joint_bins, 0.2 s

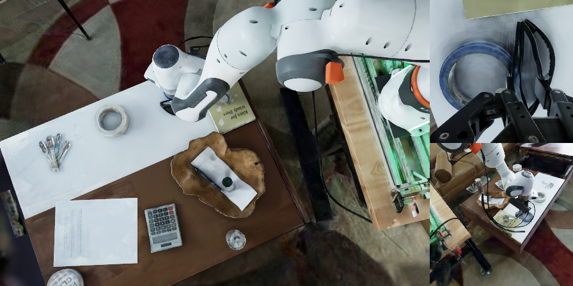R joints -20 83 -2 -74 10 156 -33, 587 -233 36, 0 3 -100, -6 100 3, 31. Camera 548 186 1271, -4 -20 -98, -98 21 0

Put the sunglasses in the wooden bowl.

128 128 128 129 128 126 128 1
